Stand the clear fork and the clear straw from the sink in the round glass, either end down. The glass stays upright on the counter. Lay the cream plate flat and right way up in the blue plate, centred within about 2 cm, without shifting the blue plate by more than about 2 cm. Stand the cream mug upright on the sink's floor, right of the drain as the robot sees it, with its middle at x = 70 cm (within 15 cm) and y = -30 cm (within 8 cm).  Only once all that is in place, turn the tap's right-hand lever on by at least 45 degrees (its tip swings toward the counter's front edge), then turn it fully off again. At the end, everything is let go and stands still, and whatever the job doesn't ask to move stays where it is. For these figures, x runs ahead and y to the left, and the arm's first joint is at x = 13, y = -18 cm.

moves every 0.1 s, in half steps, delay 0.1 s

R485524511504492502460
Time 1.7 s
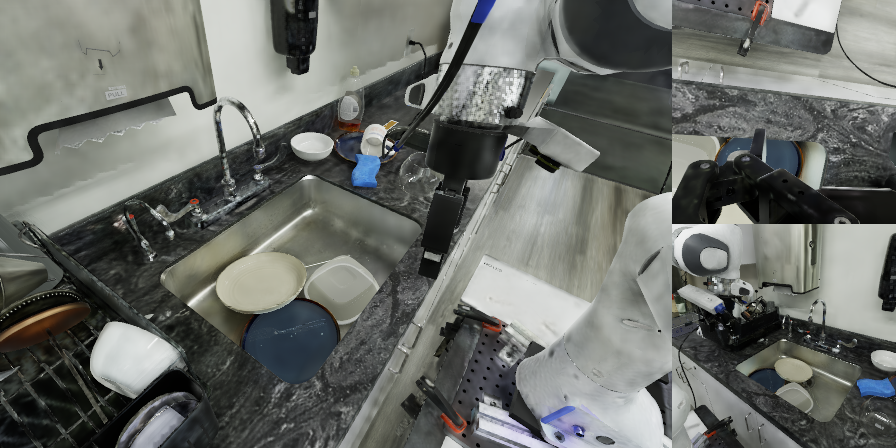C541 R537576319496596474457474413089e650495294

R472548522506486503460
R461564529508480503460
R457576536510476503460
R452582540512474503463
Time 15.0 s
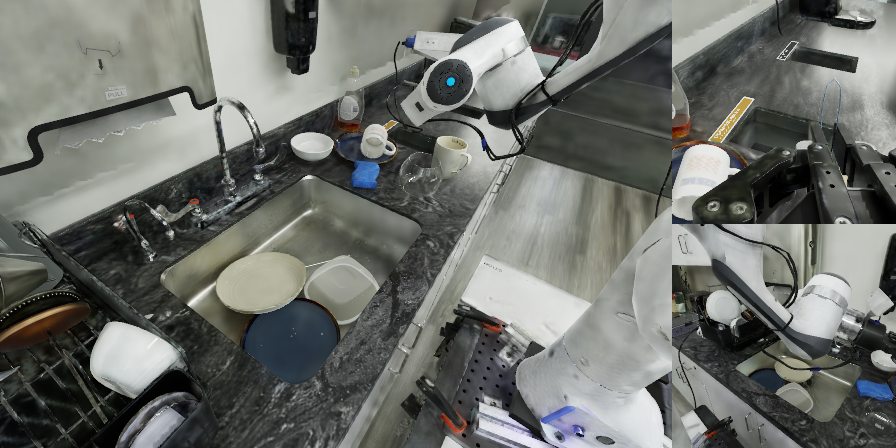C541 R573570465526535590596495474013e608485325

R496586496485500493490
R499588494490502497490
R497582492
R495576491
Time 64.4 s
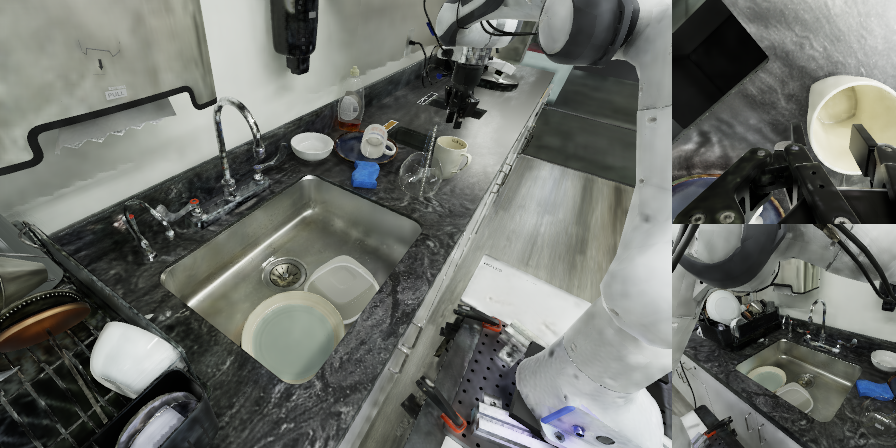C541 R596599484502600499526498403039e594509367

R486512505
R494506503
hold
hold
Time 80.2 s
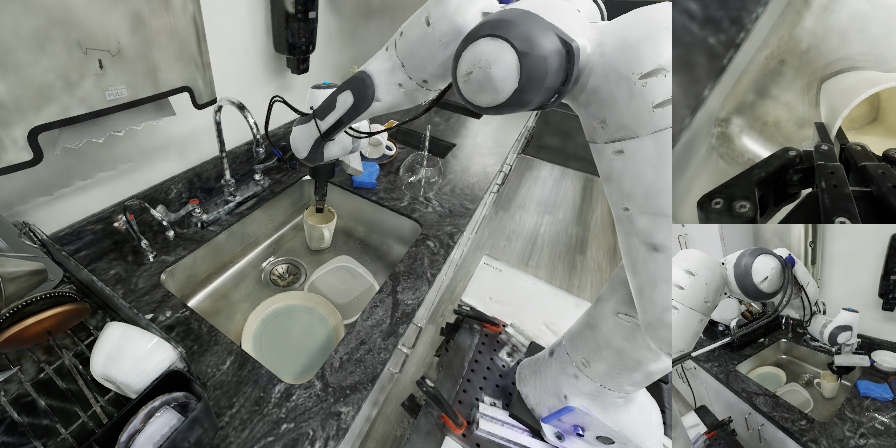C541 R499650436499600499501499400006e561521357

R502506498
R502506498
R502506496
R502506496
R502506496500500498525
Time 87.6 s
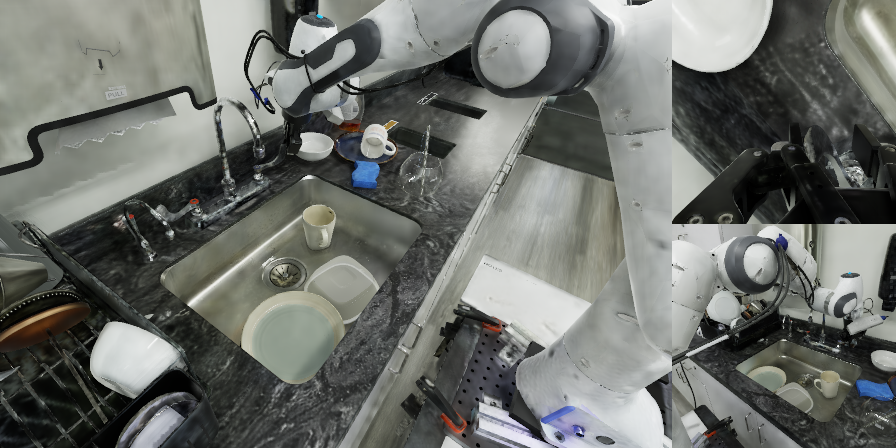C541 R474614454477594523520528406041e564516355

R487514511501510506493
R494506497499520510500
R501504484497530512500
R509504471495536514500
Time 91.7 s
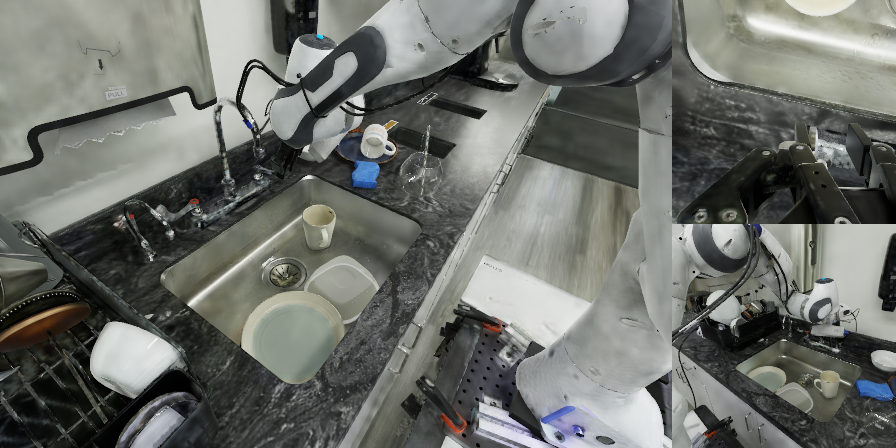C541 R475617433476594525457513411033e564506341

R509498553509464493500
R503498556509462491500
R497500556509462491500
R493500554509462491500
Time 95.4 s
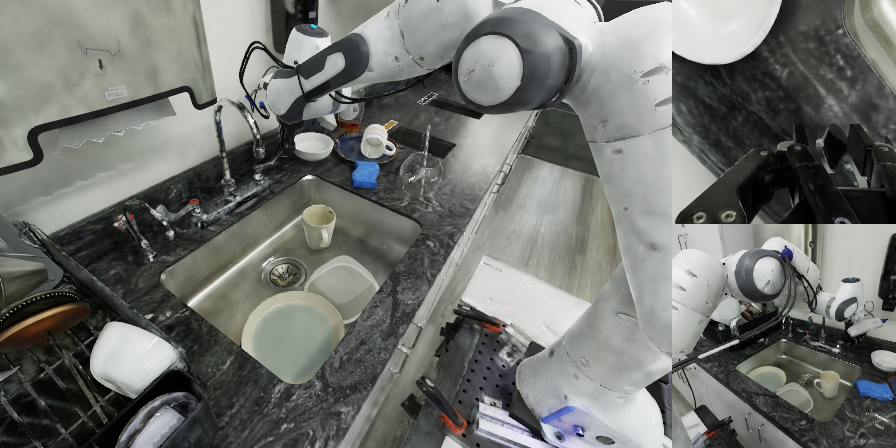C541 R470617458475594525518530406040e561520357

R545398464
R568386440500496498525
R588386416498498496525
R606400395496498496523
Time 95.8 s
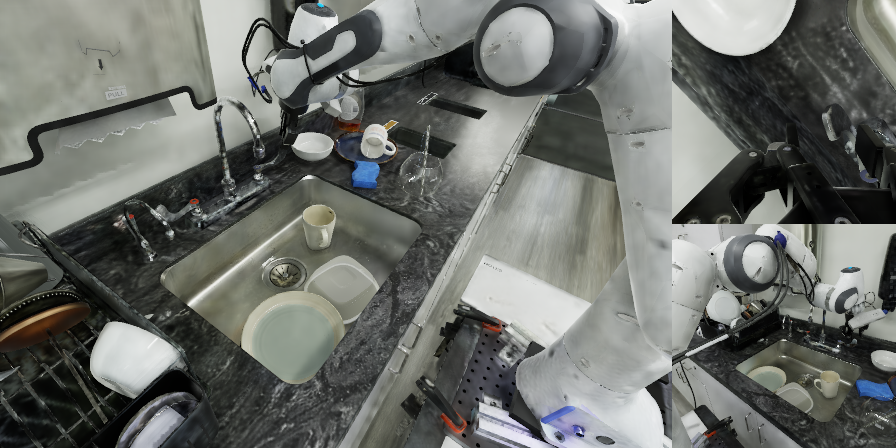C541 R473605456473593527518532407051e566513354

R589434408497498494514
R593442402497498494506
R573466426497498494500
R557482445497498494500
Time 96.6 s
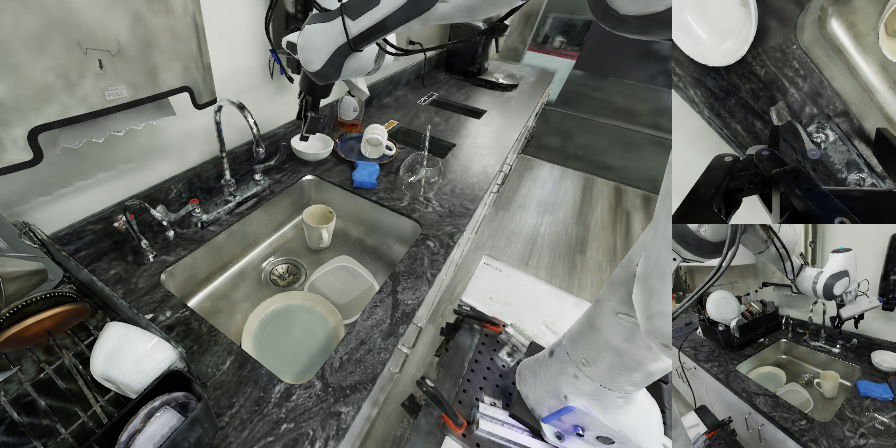C541 R485592443474593525519530407070e578497342

R517494488
R513494491
R509494493
R504498496
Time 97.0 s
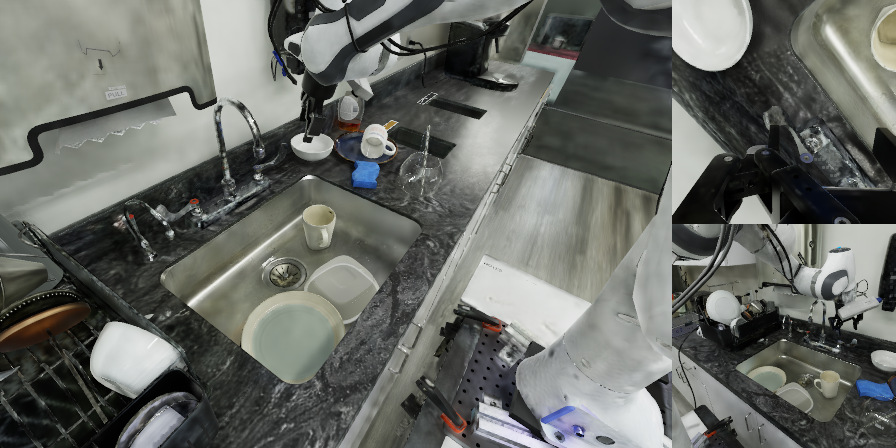C541 R488591441475594525520530407070e579496341

hold
R498502502
R496502504
R496502504
R496502504
R496502504
R496502504
R496502504
R496502504
R498502504
R498502504
R498500504
R496500504
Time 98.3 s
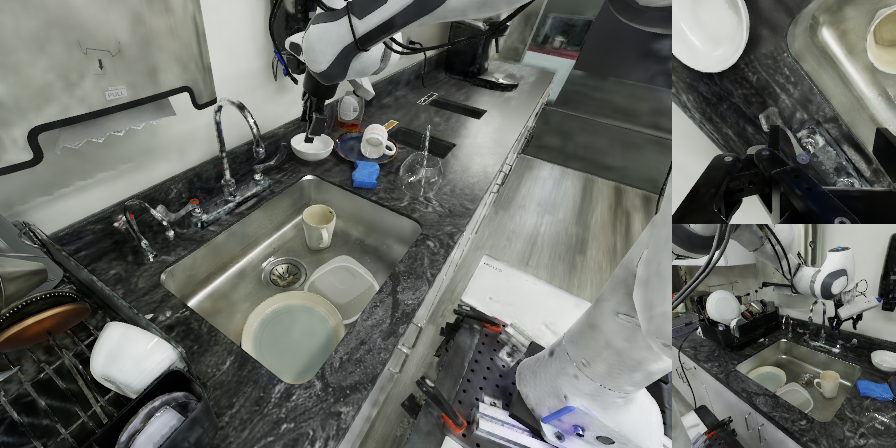C541 R488591440475594524521530407070e580496340

R496498504
R498498504
hold
hold
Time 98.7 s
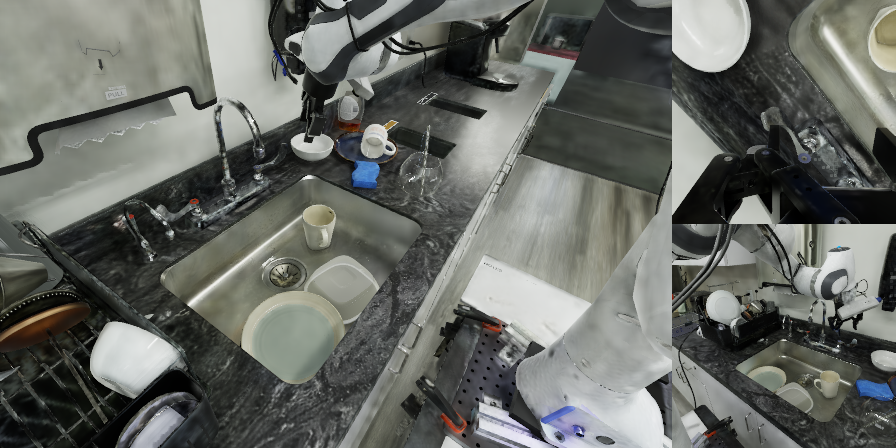C541 R488591441475594525520530407070e580496341

hold
hold
hold
hold
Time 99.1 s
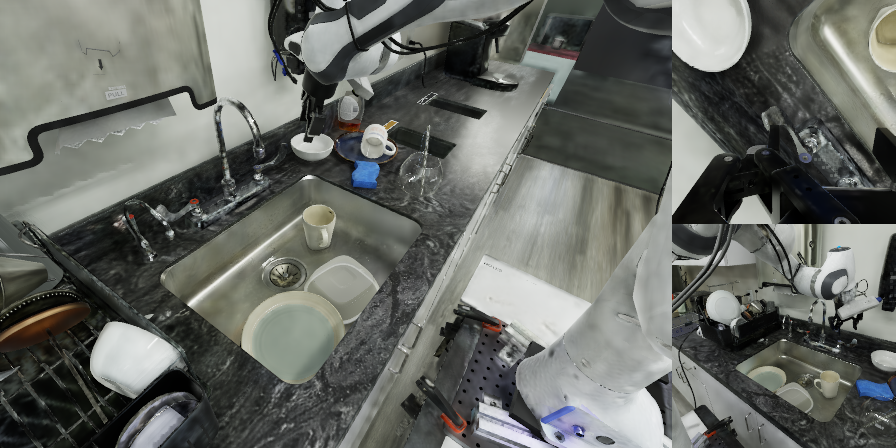C541 R488591441475594525520530407070e579496341

hold
hold
hold
hold
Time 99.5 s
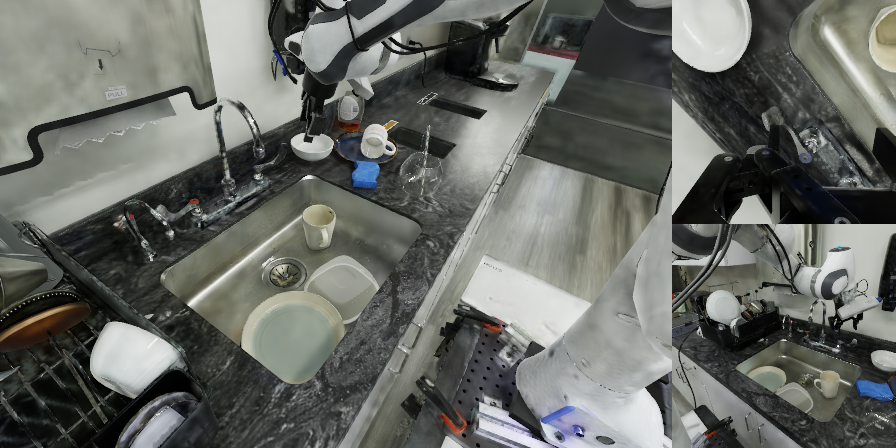C541 R488591441475594525520530407070e579496341

hold
hold
hold
hold
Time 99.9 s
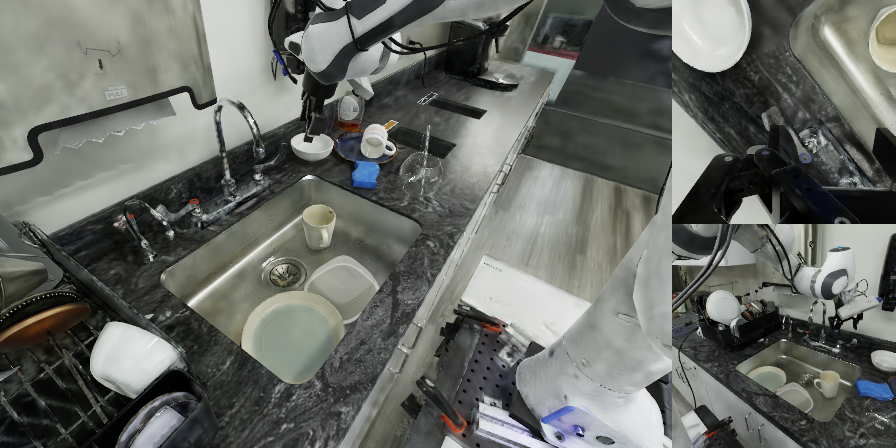C541 R488591441475594525520530407070e579496341

done
